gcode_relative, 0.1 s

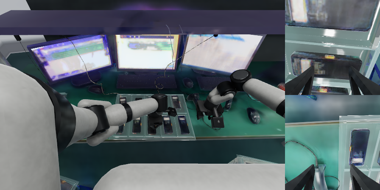R 466 -243 124, 0 0 -100, 1 100 0, 52. L 485 -4 40, -1 -1 -100, -99 -10 1, 51. Base. Camera 63 61 695, 70 0 -72, 0 -100 0

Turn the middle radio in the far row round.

T1 G91 G1 X0.0 Y0.0 Z0.0 A0.0 B0.0 C0.0 S52.1
T2 G91 G1 X0.9 Y0.1 Z1.6 A-0.3 B-0.4 C-11.3 S51.9
